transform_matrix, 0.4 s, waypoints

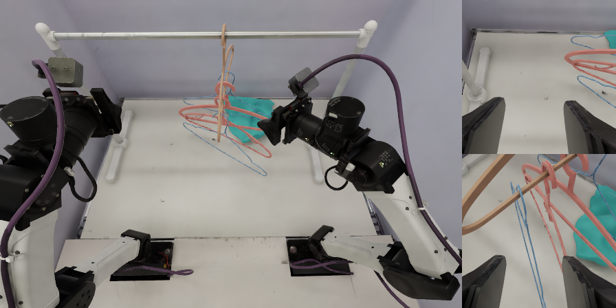R 255 -95 431, 75 63 -21, 64 -77 0, 44. L 251 291 473, 98 1 -19, 1 -100 0, 44. Camera -105 14 851, 52 -2 -86, -2 -100 2
right matrix: 0.159 0.644 0.748 0.255 0.131 -0.765 0.630 -0.095 0.979 -0.002 -0.206 0.431; gripper: 0.044
left matrix: 0.191 0.005 0.982 0.251 -0.003 -1.000 0.006 0.291 0.982 -0.004 -0.191 0.473; gripper: 0.044

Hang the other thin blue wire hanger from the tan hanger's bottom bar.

right matrix: 0.148 0.638 0.755 0.256 0.117 -0.770 0.628 -0.095 0.982 -0.004 -0.188 0.433
left matrix: 0.191 0.005 0.982 0.251 -0.004 -1.000 0.006 0.291 0.982 -0.004 -0.191 0.473
